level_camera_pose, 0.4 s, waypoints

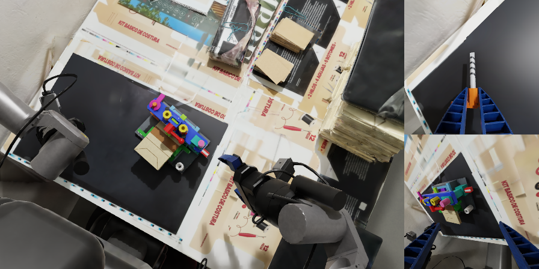R 68 793 66, -44 82 37, 42 55 -72, 102. L -427 922 233, -40 81 43, 89 21 41, 18. Camera 971, 0 98 22, 100 0 0
R517698266456582537542555428102 L393730308460581543589521541018

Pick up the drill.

L394729309461581544589520541004
